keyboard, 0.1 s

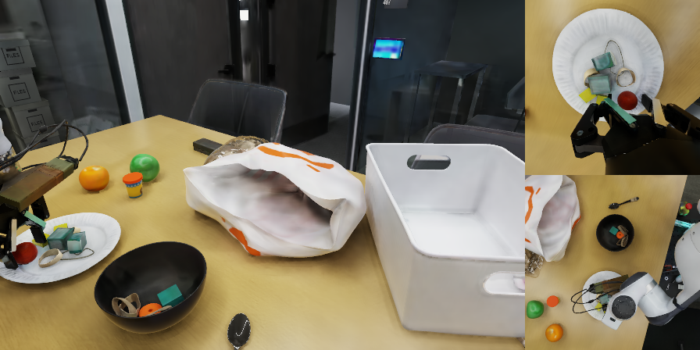R -475 422 519, -2 100 4, -16 3 -99, 67. Camera 447, -1 45 89, 100 3 0

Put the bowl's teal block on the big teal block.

> r11 x1
